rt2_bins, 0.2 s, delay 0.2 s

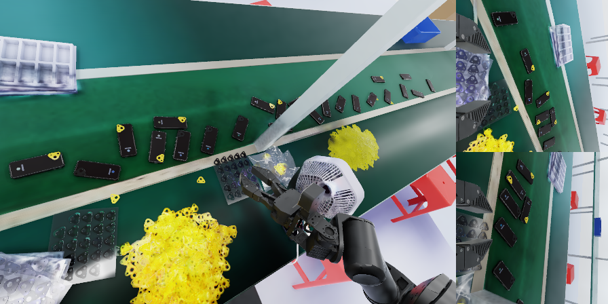R 383 -172 133, 85 16 -50, 18 -98 0, 43. L 312 422 212, 68 -38 -63, -47 -88 3, 75. Camera 297 162 691, 26 -46 -85, -38 -86 34

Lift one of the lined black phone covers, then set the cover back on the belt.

0 129 137 129 128 123 129 156 136 125 124 128 131 124 81
